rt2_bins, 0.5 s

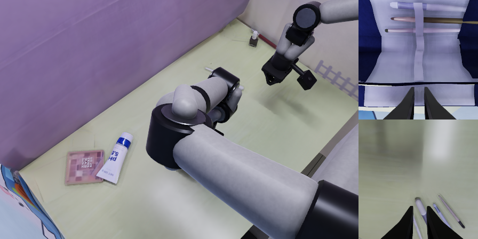R 300 -325 130, 7 -1 -100, -4 100 -2, 14. L 311 20 110, -7 34 -94, -99 -16 2, 10. Camera 103 303 889, 35 -37 -86, -72 -69 0

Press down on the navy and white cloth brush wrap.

0 124 85 136 129 134 127 216 129 112 123 165 135 130 255
